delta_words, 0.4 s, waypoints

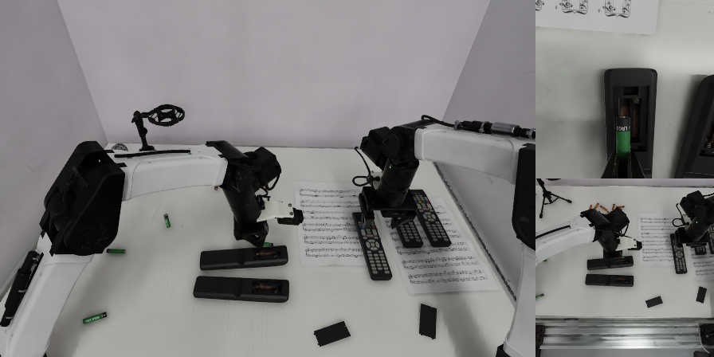R 268 576 515, 1 100 5, -100 1 -3, 62. L -11 609 488, 24 97 1, 7 -1 -100, 9. Camera 670, 1 65 76, 100 -2 0

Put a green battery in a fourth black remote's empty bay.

R right 1 away 1 tipaway 0 open 1 L right 3 down 18 cw 1 close 9
